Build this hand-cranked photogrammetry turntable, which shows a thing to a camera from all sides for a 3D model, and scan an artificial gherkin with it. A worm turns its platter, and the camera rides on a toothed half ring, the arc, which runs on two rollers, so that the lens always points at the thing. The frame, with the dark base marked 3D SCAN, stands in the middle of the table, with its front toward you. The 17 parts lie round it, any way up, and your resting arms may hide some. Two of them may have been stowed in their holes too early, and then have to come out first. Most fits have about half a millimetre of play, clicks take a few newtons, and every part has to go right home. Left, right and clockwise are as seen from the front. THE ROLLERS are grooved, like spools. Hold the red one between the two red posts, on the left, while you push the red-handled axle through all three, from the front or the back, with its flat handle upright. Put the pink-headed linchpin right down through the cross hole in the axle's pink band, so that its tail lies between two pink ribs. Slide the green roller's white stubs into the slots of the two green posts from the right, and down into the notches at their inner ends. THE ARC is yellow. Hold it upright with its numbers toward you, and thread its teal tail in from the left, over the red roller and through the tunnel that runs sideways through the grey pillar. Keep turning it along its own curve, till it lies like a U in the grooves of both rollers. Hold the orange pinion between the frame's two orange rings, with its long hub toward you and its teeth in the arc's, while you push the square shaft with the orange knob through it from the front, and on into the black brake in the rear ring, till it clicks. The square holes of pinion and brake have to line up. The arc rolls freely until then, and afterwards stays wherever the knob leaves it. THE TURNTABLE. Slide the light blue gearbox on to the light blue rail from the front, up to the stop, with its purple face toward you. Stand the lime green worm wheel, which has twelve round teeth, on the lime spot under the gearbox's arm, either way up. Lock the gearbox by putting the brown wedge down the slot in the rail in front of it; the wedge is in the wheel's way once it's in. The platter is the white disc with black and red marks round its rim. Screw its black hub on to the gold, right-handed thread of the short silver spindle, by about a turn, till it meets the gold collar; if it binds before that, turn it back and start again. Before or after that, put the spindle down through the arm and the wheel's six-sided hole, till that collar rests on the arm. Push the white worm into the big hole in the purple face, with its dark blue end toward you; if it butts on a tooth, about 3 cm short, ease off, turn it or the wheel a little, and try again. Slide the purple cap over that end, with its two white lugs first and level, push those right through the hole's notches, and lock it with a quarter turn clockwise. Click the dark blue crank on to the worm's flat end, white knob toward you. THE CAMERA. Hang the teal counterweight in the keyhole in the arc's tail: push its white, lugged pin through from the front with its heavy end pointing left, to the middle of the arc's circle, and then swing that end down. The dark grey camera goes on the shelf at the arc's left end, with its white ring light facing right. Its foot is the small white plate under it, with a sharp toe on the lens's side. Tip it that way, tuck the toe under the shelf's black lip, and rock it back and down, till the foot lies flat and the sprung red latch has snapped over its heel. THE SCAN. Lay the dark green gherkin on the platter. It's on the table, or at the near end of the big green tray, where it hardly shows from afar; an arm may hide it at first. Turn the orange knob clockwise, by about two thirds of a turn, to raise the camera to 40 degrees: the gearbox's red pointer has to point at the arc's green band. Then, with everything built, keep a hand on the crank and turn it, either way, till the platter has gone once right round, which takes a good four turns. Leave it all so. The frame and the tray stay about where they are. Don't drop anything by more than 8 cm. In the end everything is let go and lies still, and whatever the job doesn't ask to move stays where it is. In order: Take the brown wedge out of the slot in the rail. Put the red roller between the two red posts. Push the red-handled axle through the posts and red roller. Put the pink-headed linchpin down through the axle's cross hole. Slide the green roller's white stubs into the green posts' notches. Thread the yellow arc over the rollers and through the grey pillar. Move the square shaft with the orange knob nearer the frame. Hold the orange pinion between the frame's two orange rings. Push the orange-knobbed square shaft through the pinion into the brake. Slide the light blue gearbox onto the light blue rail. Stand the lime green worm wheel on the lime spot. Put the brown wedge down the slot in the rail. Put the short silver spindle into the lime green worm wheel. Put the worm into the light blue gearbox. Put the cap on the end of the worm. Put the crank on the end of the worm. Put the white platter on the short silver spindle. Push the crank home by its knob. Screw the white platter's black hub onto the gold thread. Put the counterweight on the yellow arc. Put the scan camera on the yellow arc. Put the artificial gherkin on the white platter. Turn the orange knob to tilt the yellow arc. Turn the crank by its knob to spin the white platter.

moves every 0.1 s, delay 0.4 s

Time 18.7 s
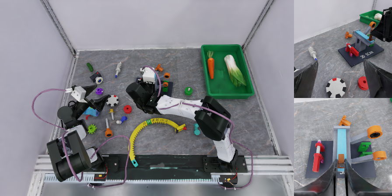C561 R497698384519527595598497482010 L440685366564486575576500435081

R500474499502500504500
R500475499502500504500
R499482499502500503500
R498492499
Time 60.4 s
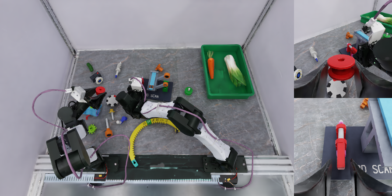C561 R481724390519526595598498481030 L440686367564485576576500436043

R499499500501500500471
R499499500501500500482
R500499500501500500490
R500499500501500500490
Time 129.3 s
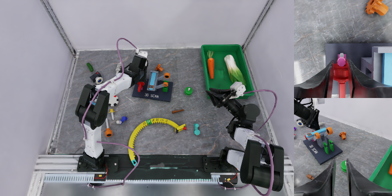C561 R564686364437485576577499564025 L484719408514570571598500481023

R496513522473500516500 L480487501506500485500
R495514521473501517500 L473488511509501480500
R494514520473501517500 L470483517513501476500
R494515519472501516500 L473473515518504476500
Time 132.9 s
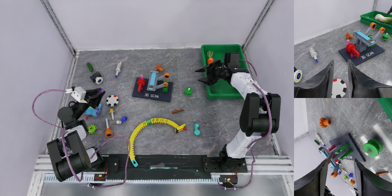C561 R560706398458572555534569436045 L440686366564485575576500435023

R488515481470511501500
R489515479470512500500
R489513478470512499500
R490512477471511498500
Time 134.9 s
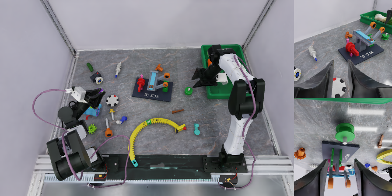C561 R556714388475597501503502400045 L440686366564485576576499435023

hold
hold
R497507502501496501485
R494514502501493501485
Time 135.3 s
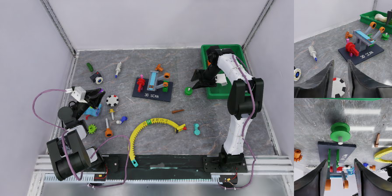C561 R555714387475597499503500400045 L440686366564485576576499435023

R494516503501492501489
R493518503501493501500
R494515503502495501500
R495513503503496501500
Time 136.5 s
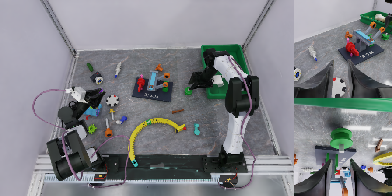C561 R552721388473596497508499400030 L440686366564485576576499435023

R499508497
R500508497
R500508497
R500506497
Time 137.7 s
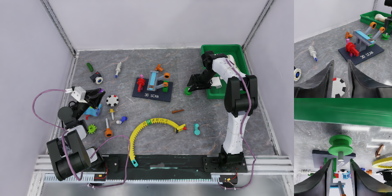C561 R552725387473596497510500401019 L440686366564485576576499436023

R501499499500500500492
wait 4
R500487499
R500474499
R499471505506495497492
R498468511512490494492
R495472515518486491492
R494476514520484488492
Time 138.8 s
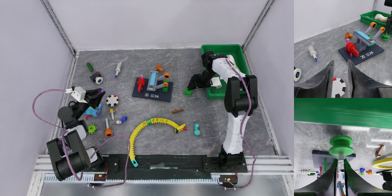C561 R551725387473596496511499401009 L440686366564485576576499436023

R494478516523483487492
R494482517524483486492
R495487515525484486492
R495491515525485485492
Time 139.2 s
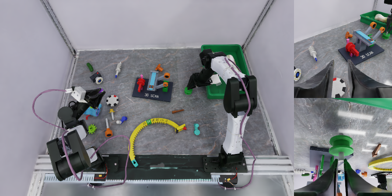C561 R550722387479598499522504402009 L440686366564485576576499436023

R494491517526485486492
R493488520527486486492
R492487522529486486492
R491485522530487486492
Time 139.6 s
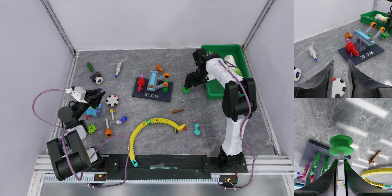C561 R547721387490599513540515410009 L440686366564485576576499436023

R490484522531488486492
R489482524531489487492
R489481524532490487492
R489479524533491488492
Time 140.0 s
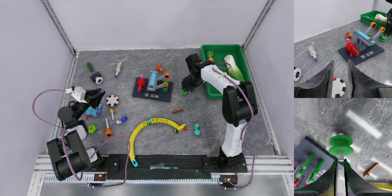C561 R543724386499596528557524421009 L440686366564485576576499436023

R489478522535492489492
R488477521535492490492
R487476520536494491492
R486475519536494492492
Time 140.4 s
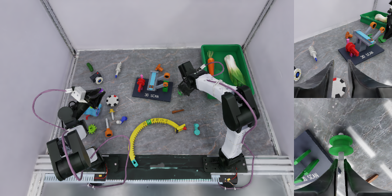C561 R540726385506588547571529436009 L440686366564485576576499436023

R487474516536496493492
R487473513536497495492
R487471511537498498492
R487468510538499500492
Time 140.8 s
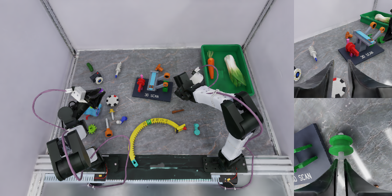C561 R537727383508573568582534453009 L440686366564485576576499436023

R487467514538500504492
R486465520538501507492
R486465524531503509492
R487465522524504509492
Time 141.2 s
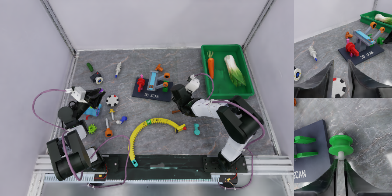C561 R534728381508553584588536469009 L440686366564485576577499436023

R486463519518504509492
R486467517514504508492
R489475514510504506492
R491478514508504505492
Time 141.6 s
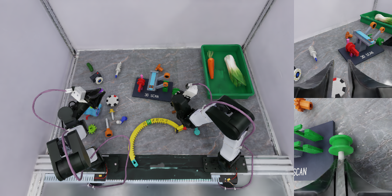C561 R531728382505534594589542481009 L440686366564485576577499436023

R493478514508504505492
R493479513508503505492
R494480513508503505492
R493480512507503505492
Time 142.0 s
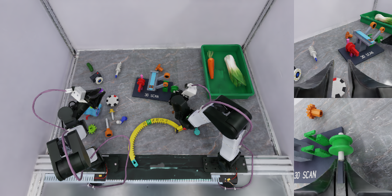C561 R529725383505529596588545482009 L440686366564485576577499436023

R494482511507502505492
R496487507505502504492
R499494503502501502492
hold
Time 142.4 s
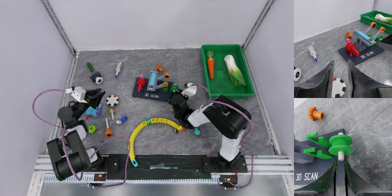C561 R529723384506526596587546482009 L440686366564485576577499436023

hold
hold
hold
hold
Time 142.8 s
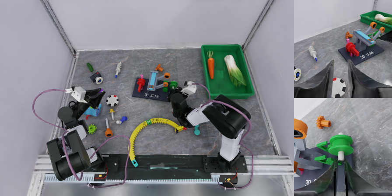C561 R528719386507522597585550483009 L440686366564485576577499436023

hold
hold
hold
hold
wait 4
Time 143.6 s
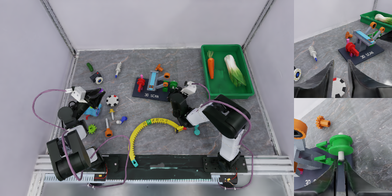C561 R528720386507523597585549483009 L440686366564485576577499436023

R499498500
R498499500
R497499500
R496499501
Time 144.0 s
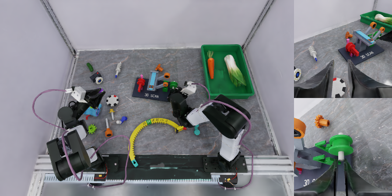C561 R528720386507523597585549482009 L440686366564485576577499436023

R496499500500499501492
R496501500
R496502499
R496502499
R497503498
R498503498
R499504498
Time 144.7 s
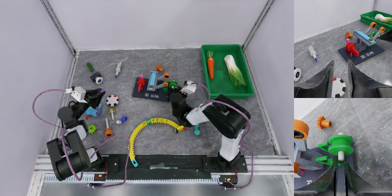C561 R527719387506523597585550483009 L440686366564485576577499436023

R499504499
R500503499
R500503499
R500503499
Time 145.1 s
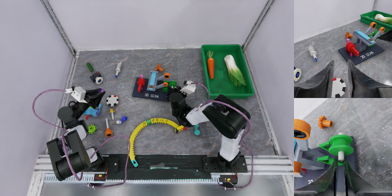C561 R526719386506523597585550483009 L440686366564485576577499436023

R500503499
R500503499
R501503499
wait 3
R500501500
R499501500
R498501500
R497500500
R497499501
R496498502
R497498502
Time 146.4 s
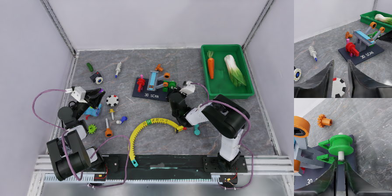C561 R526720386506523597585550483009 L440686366564485576577499436023

R497497503
R498496502
R498496503
R498495502
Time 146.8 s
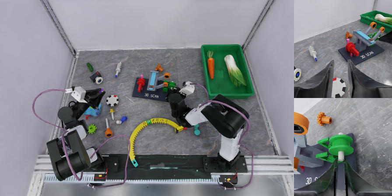C561 R526721386505524597585549483009 L440686366564485576577499436023

R498495502
R498495502
R498496502
R499498501
hold
R502500500
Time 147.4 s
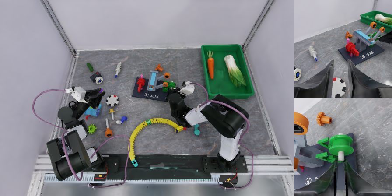C561 R525720386505524597585550483009 L440686366564485576577499436023

R502500500
R502500500
R502500500
hold
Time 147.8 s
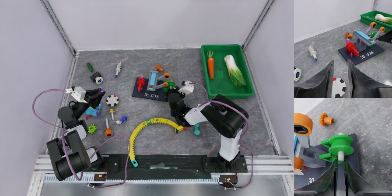C561 R525720387505523597585550484009 L440686366564485576577499436023

R500500500
R499500501
R497500501
R496500501
R494500501
R494500501
R493501502
R493501502
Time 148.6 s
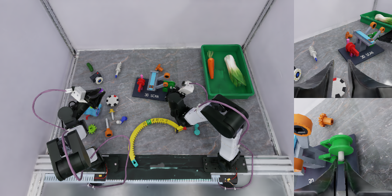C561 R525720387506523597585550483009 L440686366564485576577499436023

R493501502
R493500502
R493500501499500501492
R492500502
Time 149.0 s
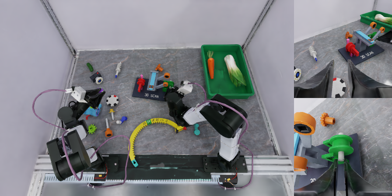C561 R523720387506523597585550483009 L440686366564485576577499436023

R492500502
R491500502
R494500501
R496499501
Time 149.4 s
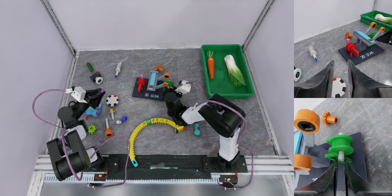C561 R521720387506523597585550483009 L440686366564485576577499436023

R498499501
R498499501
R498499501
R498499501
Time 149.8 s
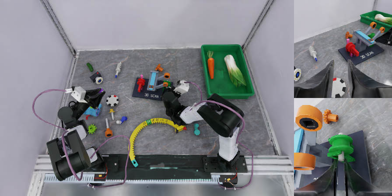C561 R519720388506524597585550483009 L440686366564485576577499436023

R498499501
R498499501
R499499500
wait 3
R497499501
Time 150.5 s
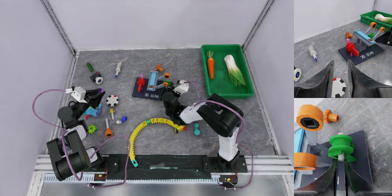C561 R519720388505524597585550483009 L440686366564485576577499436023

R494499501
R494499501
R494499501
R496500501
R497501501
R498502500
R500503500
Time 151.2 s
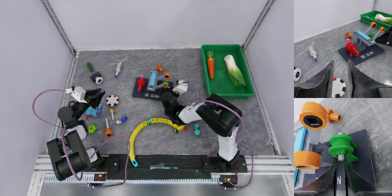C561 R517720388505524597585550483009 L440686366564485576577499436023

R500505500
R500505499
R500505499500500500492
R500505499
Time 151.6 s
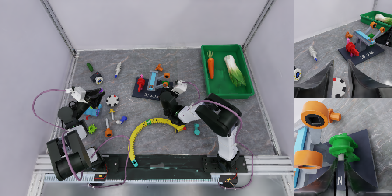C561 R517720388506524597585550483009 L440686366564485576577499436023

R500507499500500499492
R502508499
R504509500499500499492
R504507500
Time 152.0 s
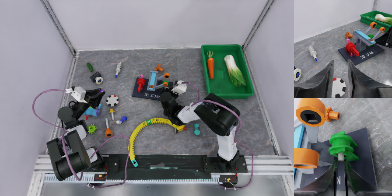C561 R517722388506524597585550482009 L440686366564485576577499436023

R504510499498499498492
R505513498497499497492
R505515498497499497492
R500500500500500500492
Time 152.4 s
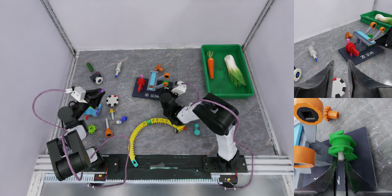C561 R517722388506524597585550482009 L440686366564485576577499436023

hold
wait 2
R500500500500500500514
R500500500500500500505
hold
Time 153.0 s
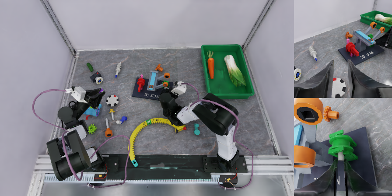C561 R517723388507524597585550482009 L440686366564485576577499436023

R500501500500500500495
hold
hold
hold
hold
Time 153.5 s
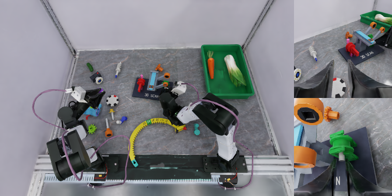C561 R516722388507524597585550482014 L440686366564485576577499436023

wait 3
R500500494 L502500515496502503531
R499498488 L503500530491504505531
R499496483 L505502541487506506522
R500494478 L516512541482507506500
R501491475 L524525537477506506500
R504488477500501499500 L528528530476506506500
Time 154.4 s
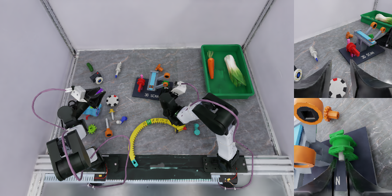C561 R516722388507524597585550482014 L439683370564486575576502435053

R502476476500498500500 L533528522478506508500
R500469475500496499500 L535530517479506510500
R498463474500494499500 L539531512480506511500
R504459479499491499500 L541531507481507512500
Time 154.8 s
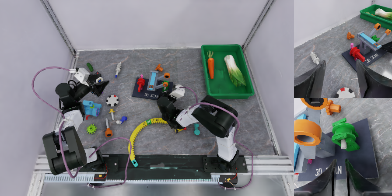C561 R514722382505523597585551484014 L445680383571499570570500429054

R512462483498489498500 L540530503483507513500
R518466487496487497500 L540530500484507514500
R523470491497484496500 L540529496486508515500
R529476496497482495500 L540529493487509516500
